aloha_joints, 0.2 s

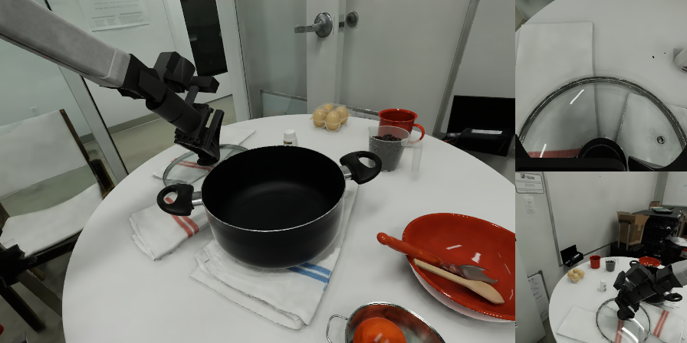R joints 16 160 119 -9 0 0, 591 170 57, 62 18 -76, 28 -96 0, 58. Camera 332 -357 356, 52 66 -54, 73 -67 -11
[0.279, 2.787, 2.073, -0.157, -0.003, -0.001, 0.79]

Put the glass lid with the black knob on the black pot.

[0.281, 2.786, 2.072, -0.158, -0.002, 0.000, 0.21]
